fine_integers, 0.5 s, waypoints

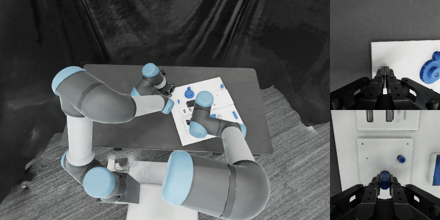R 323 -195 54, 0 0 -100, 27 -96 0, 15. L 538 -44 28, 7 -34 -94, 26 -90 35, 1. Camera -92 -42 1046, 46 2 -89, 1 -100 -2
32295,-19478,5436,-31114,-4327,46,1476,53757,-4404,2752,27581,3844,380,124

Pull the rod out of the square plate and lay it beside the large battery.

32473,-19461,7779,-31124,-4330,-24,33,53546,-4408,2581,27619,3830,306,47
